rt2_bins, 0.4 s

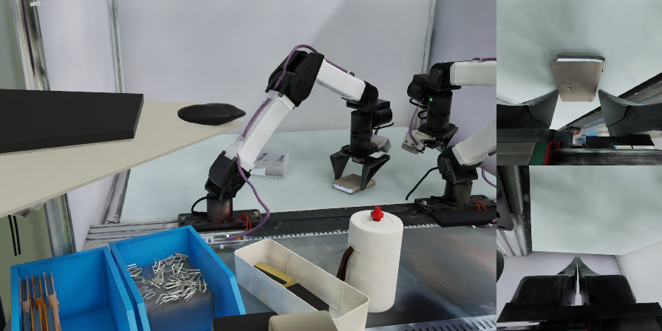R 153 -337 112, 24 -17 -96, 86 50 13, 0. L 175 -88 23, 5 -7 -100, -84 -55 -1, 82. Camera -1033 393 534, 93 -14 -35, -15 -99 0

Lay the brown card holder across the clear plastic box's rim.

0 128 128 128 128 128 128 255 128 127 129 128 128 128 1
